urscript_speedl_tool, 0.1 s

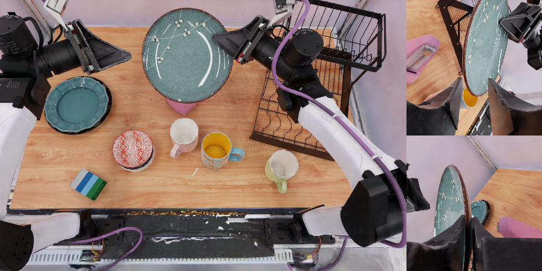R 46 477 438, -76 -9 64, 45 65 61, 5. L -167 471 381, 82 13 56, 45 -76 -47, 31. Camera 819, 2 93 37, 100 -2 0

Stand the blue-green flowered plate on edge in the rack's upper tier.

speedl(in_tool([0.077, 0.040, -0.060, -0.29, 0.09, -0.16]), a=5) # right
rq_move(255) # right
speedl(in_tool([-0.054, -0.194, -0.154, 0.50, 0.59, -0.57]), a=5) # left
rq_move(166) # left
